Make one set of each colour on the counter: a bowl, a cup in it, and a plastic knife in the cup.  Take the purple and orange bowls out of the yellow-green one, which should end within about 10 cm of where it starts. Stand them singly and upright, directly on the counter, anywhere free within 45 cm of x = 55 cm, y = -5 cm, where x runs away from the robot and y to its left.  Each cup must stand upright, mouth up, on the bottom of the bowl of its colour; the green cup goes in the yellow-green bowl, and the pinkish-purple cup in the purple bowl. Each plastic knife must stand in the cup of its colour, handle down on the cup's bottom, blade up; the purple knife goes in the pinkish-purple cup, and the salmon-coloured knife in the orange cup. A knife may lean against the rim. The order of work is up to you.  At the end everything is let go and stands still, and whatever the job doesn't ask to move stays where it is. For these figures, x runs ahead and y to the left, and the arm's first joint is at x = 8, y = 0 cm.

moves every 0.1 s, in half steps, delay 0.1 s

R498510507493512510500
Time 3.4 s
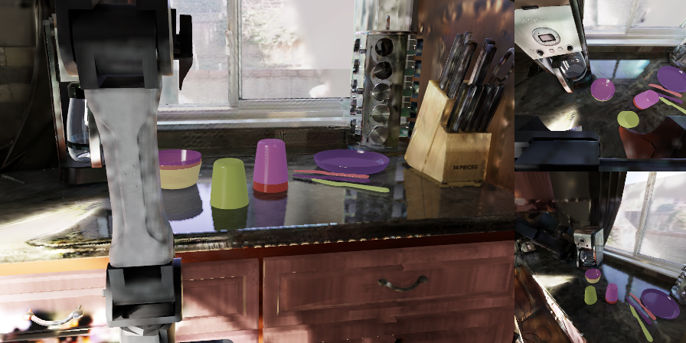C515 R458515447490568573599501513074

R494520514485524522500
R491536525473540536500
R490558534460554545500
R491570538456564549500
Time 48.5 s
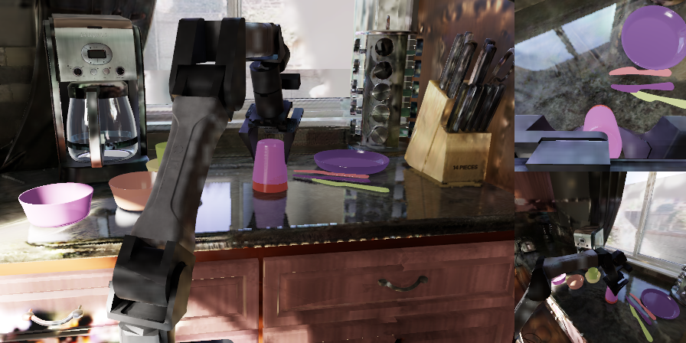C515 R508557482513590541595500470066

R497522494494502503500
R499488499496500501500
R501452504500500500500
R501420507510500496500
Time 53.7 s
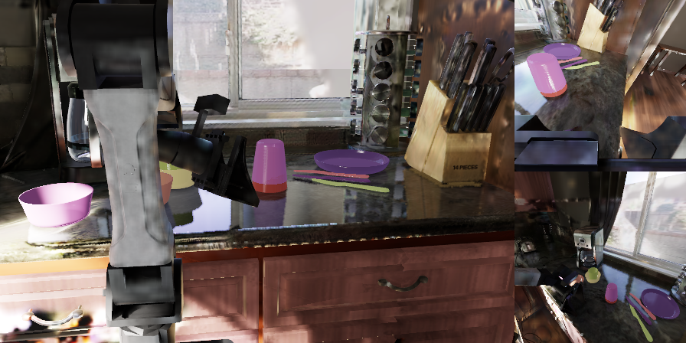C515 R498562436583545534544486411075

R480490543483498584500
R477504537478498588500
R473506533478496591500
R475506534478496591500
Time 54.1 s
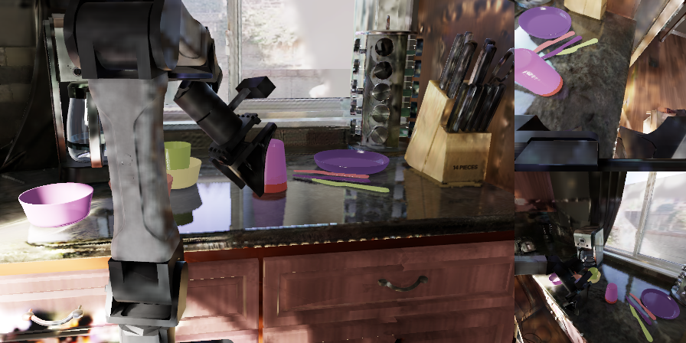C515 R499559437561577519542489410075

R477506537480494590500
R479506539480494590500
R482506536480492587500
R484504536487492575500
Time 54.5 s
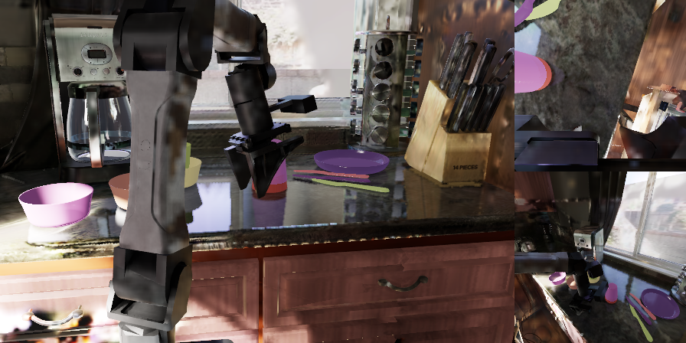C515 R499560437522597499541490409075

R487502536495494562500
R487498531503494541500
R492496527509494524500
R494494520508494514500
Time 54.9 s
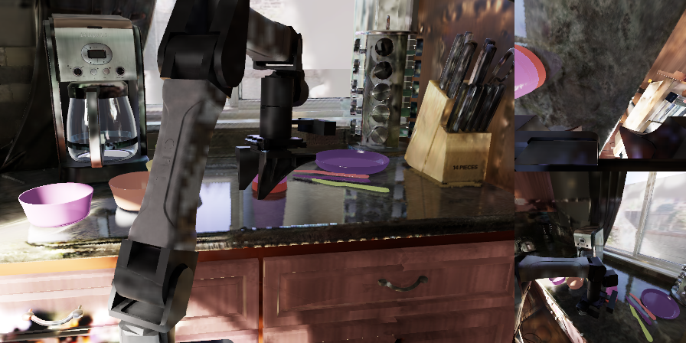C515 R498561440496600491543494410075

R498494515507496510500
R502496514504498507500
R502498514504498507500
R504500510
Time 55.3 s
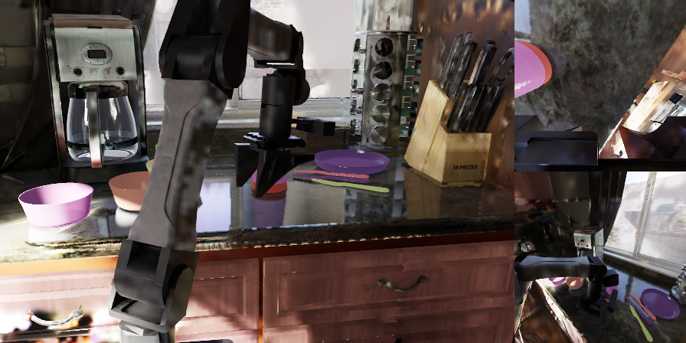C515 R497560441492599493545497411075

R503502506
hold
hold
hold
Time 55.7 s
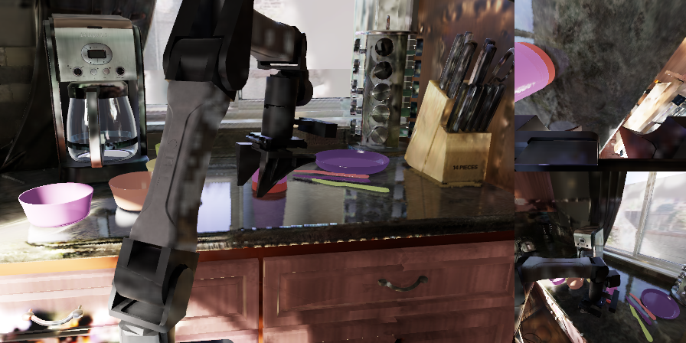C515 R497560442490599494545499411075

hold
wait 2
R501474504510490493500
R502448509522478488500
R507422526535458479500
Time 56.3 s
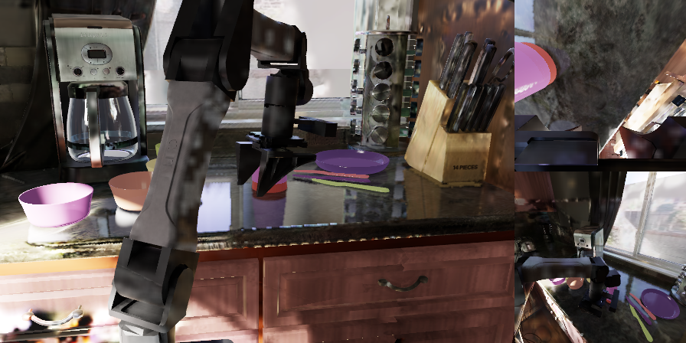C515 R498560443490599495547500412075

R511400541546442471500
R516398567551430464500
R521410584550424459500
R526438599541424456500
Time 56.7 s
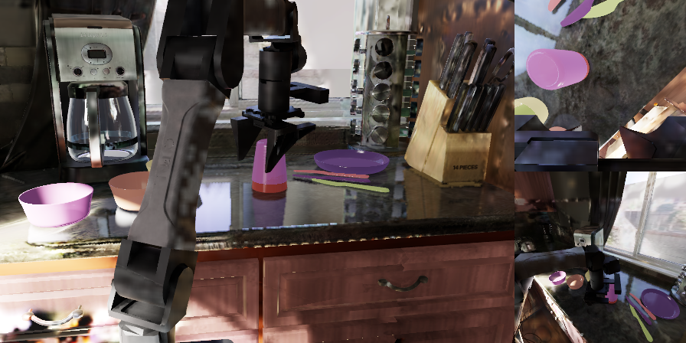C515 R500549451499599515569511428075

R526464604530424456500
R523496593517436460500
R520514577508448468500
R514510542502468476500
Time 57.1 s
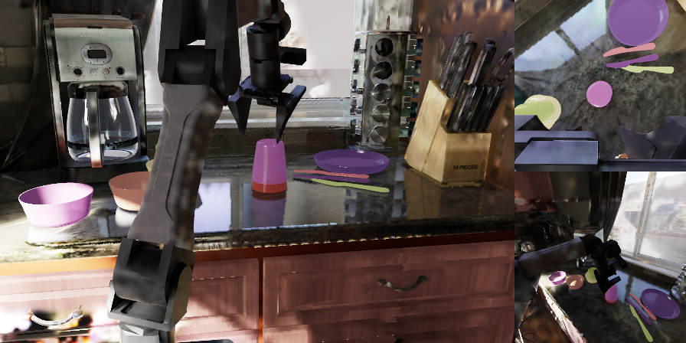C515 R503542468508593536591508459075

R510500523503482483500
R505492509503492489500
R504490507503496492500
R504492507503498492500
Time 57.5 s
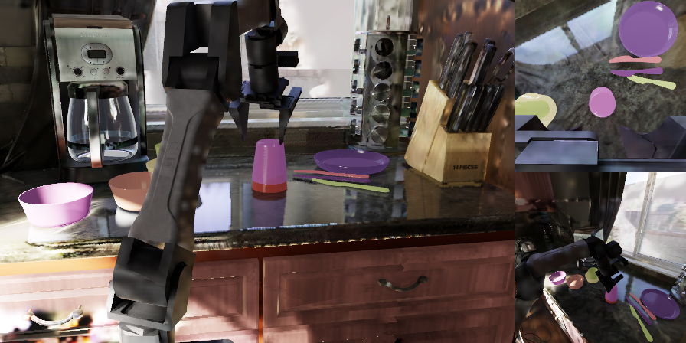C515 R504544471509592537595503469075

R503492506502498493500
R501496504
R498496504
hold
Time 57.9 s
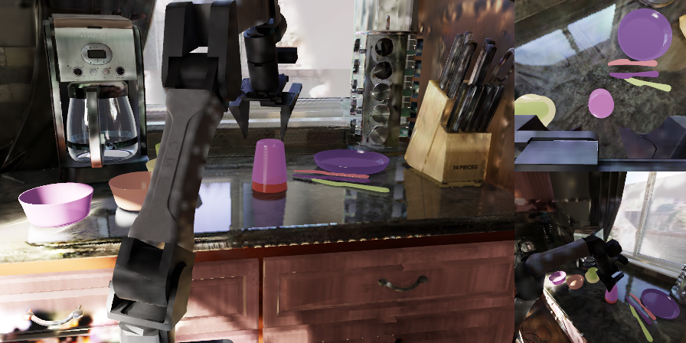C515 R505543472511592538595501470075

R500504500
R501506499
R500504500
R499504499
hold
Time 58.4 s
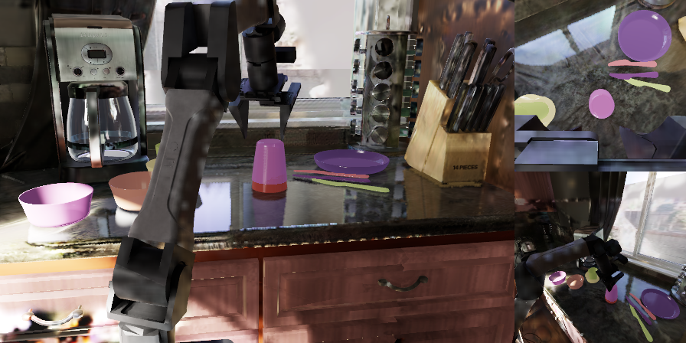C515 R504543472512592538595500470075

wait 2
R502518509
R505534517
R509556527
R507576526494502503500
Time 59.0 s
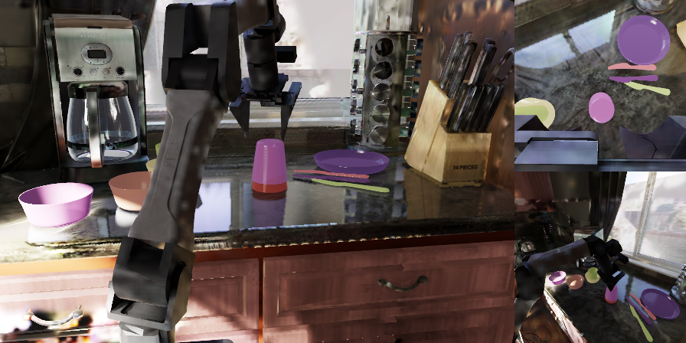C515 R505543475513590541595500470075

R508584523491502502500
R506582519491502502500
R505570514493500504500
R504560513494500503500
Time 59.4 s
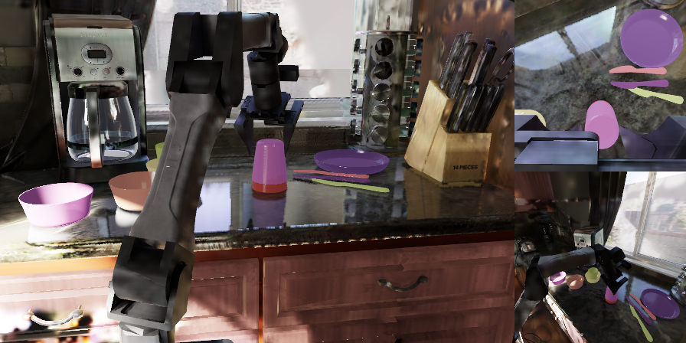C515 R507554480513590541595500470075

R500544506494500503500
R497532497494500503500
R496522493494500503500
R497518494
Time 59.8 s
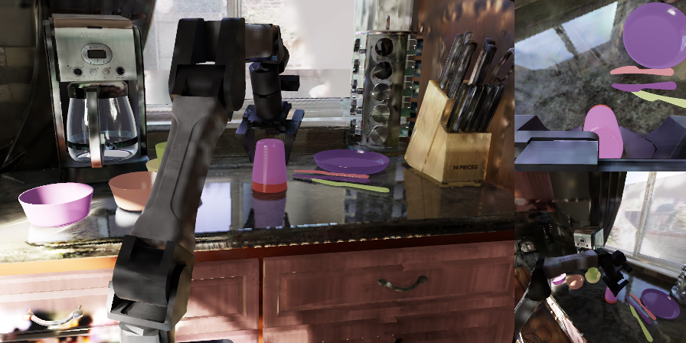C515 R508558482513591540595500470075

R497518494494500503487
R497518494496500501487
R497516494497500503495
R497516494496500501495
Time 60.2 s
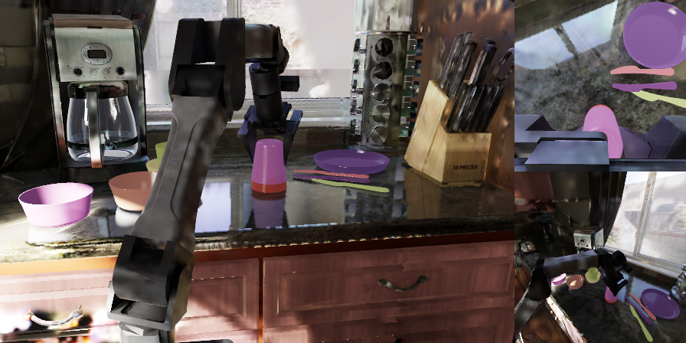C515 R508558482513591540595500470066

R497516494494500503495
R499484499499500501505
R501450504503500500500
R501422507510500499500
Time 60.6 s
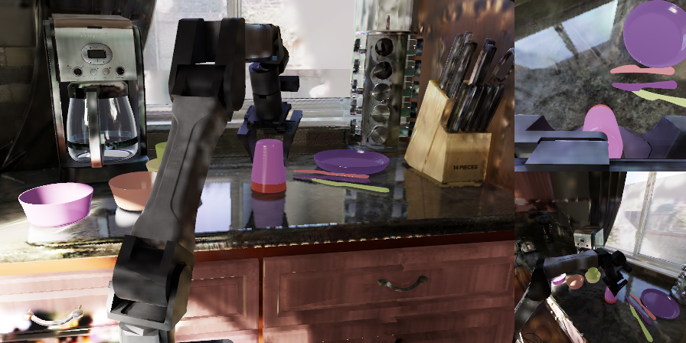C515 R507558481512592538595500470066

R502398514520500495500
R501386507527500491500
R498388504530500491500
R497406494524500494500
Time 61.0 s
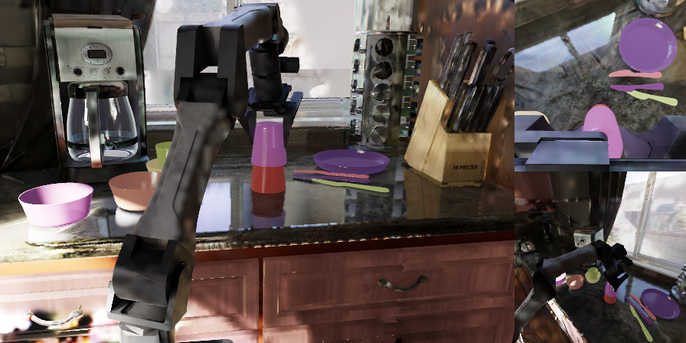C515 R508548482513590542595500470066

R495400488524500494500
R495406488524500494500
R495418491520500495500
R495434491516500496500
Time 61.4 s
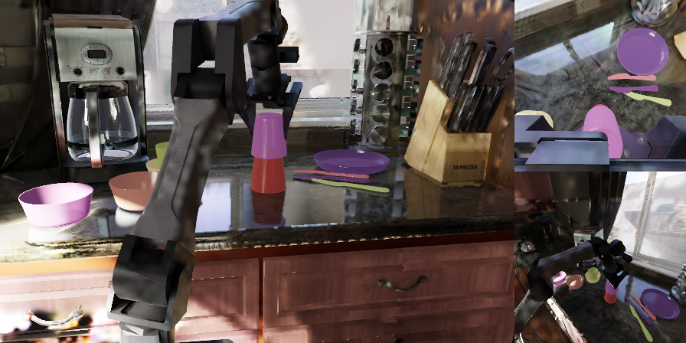C515 R507543482515588546595500470066

R496446493513500496500
R496448493513500496500
R498448491513502496500
R497452494511500498500
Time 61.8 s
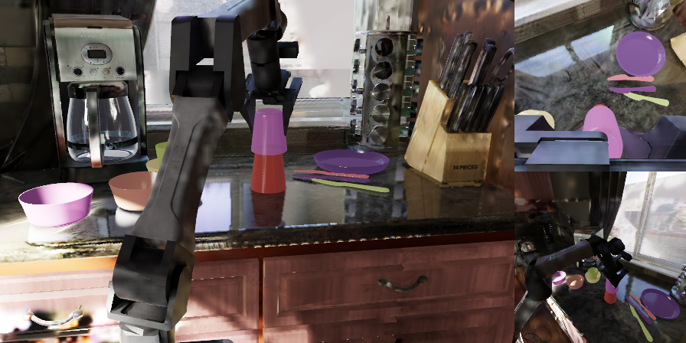C515 R507541481515587547595500470066

R497464494509500498500
R499482499
R500494500
hold
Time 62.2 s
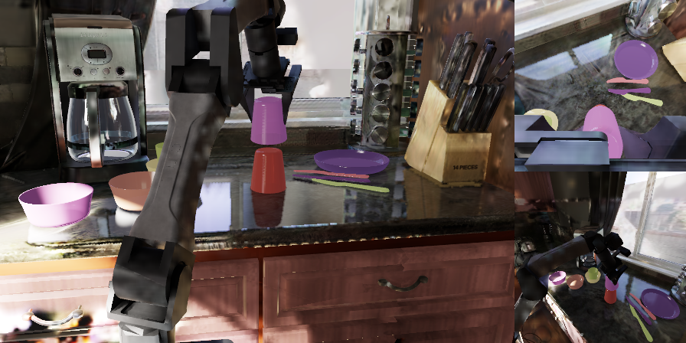C515 R507536480516584551595500470066

hold
R497486508515494508500
R492472512528488515500
R481462504542478524500
R478458491548470529500
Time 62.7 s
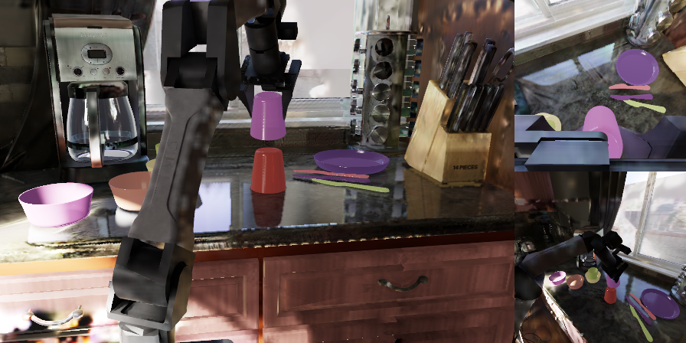C515 R507532484513578561596505473066

R465470477551462529500
R453486470550454527500
R439514458546448523500
R434532452543444520500
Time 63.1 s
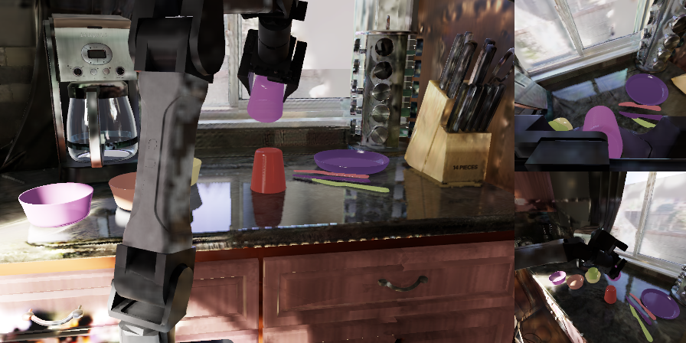C515 R505523482497552586598519492066

R429552441539444513500
R426564432538444509500
R422578425532446506500
R424588421528448504500
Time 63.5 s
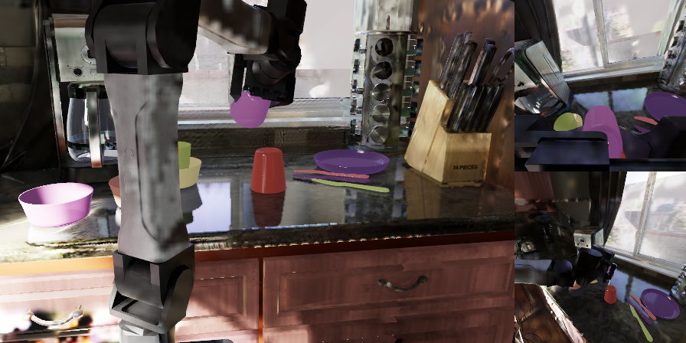C515 R498526475474524594596518522066

R423598413524450500500
R422604404521452497500
R423614399517456495500
R426620399513460496500
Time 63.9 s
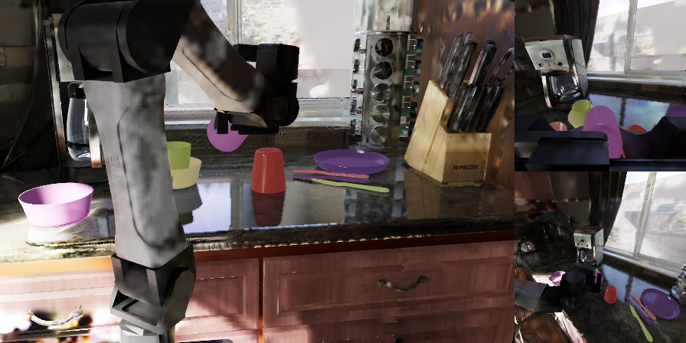C515 R487537464454507589589505545066

R449622424503472500500
R471622448494482505500
R494608464488490508500
R504598463483494511500
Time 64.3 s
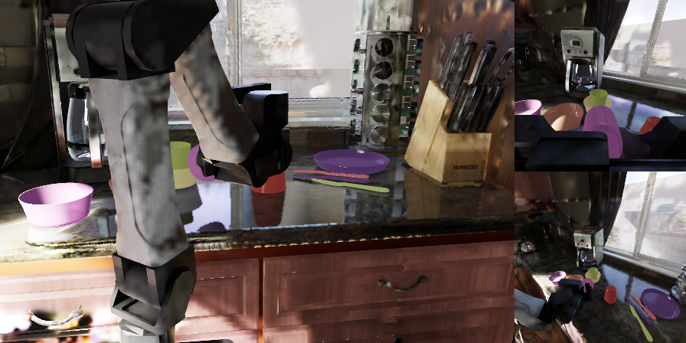C515 R481550454444500583582495556066

R507574463487496509500
R508558465491496505500
R504556463490494507500
R504554463490494507500
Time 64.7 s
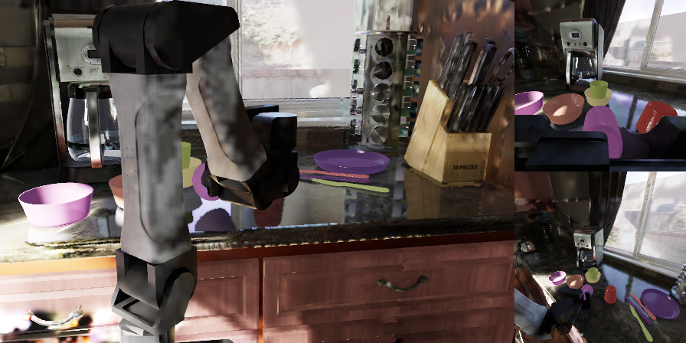C515 R483557451444502583582497556066

R498548469490494507500
R494540476493496507500
R491538481491496508500
R491538481490498510500
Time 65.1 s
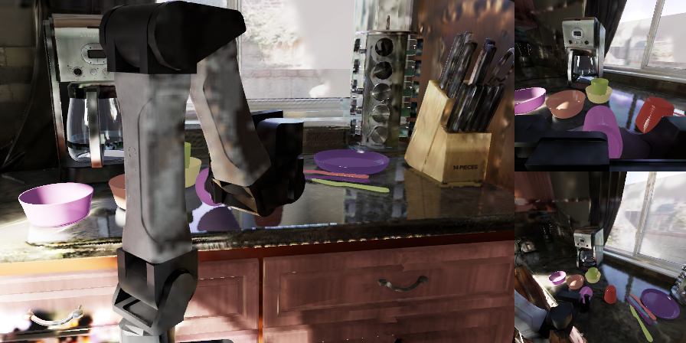C515 R485559449443501582582496557066

R492538483487498509514
R492538483487498509509
R491536484490498510507
R496516493
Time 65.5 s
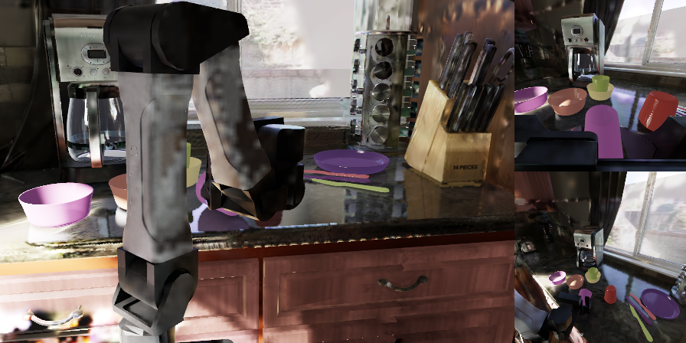C515 R484562447442503582582500558075

R499504499
hold
R503496503494500497500
R504496504490502495500
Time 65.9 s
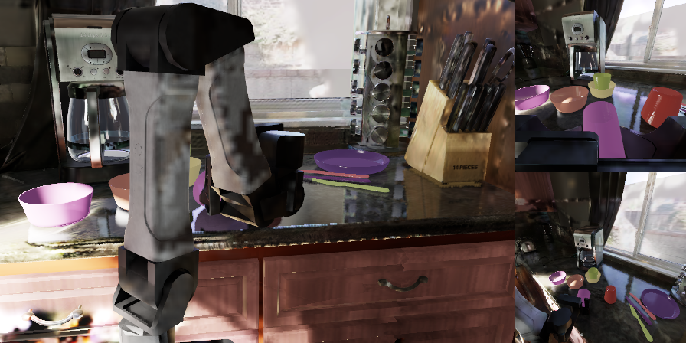C515 R483565446441504581581505558075

R509476513499500482500
R519458523508500468500
R520458528511500462500
R523458531513500458500
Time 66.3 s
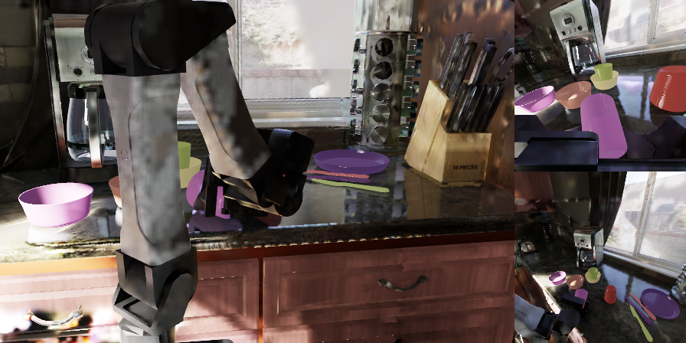C515 R481568443440513579580519557075

R523460531507500458500
R523460531503500456500
R524458532499500452500
R527458532495500447500
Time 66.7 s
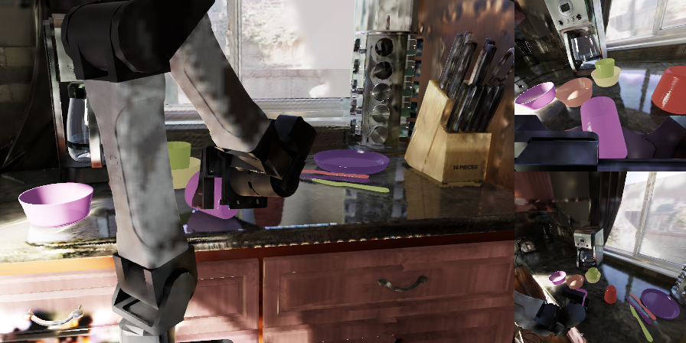C515 R480566442440525576580519557075

R530460532485498443500
R531460531478498438500
R533464535469496434500
R535472535457498430500
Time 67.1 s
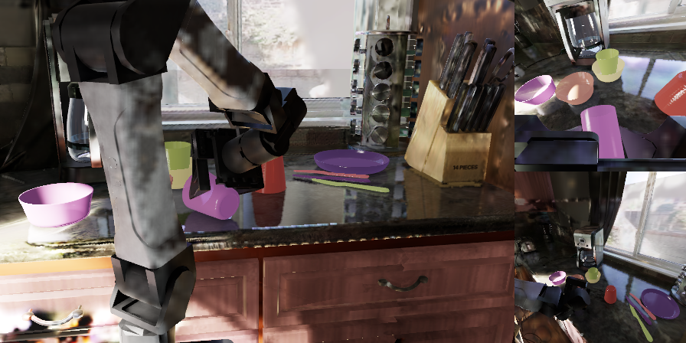C515 R479562443442548566580516558075

R536486533449498427500
R537494526445500426500
R536498524445500426500
R536498527446500424500
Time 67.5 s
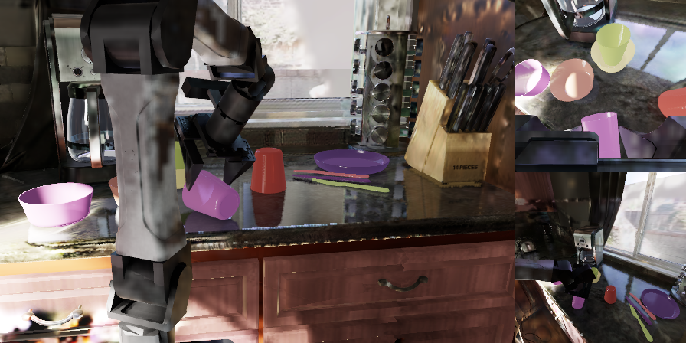C515 R478560444456580540579513560075

R534498528446500427500
R530498529445502429500
R531496531459504438500
R529494531470504446500
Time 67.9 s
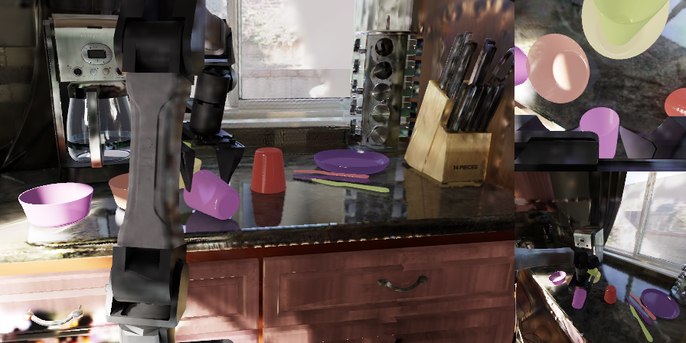C515 R478561446482598505579511560075

R526488522486504461500
R522486523500502473500
R516486518505502482500
R511486515505500487500
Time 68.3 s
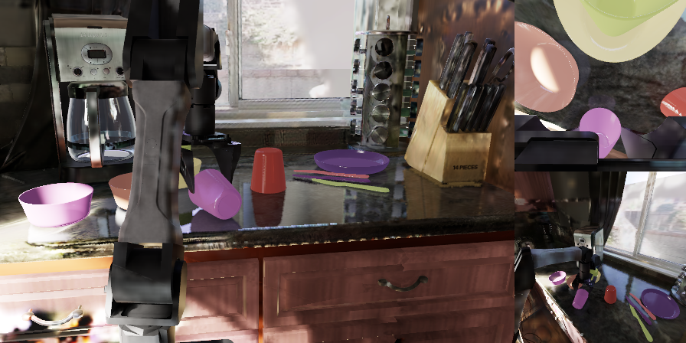C515 R480562448497600494581506558075

R507488513505500490500
R505488514505498493500
R502492511503498494500
R501496507
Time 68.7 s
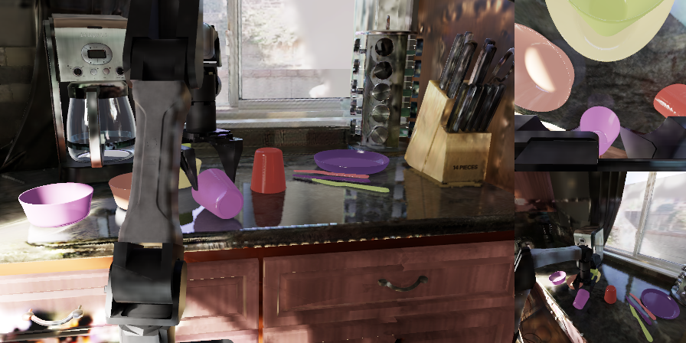C515 R482560449501600495581502558075

hold
hold
hold
hold
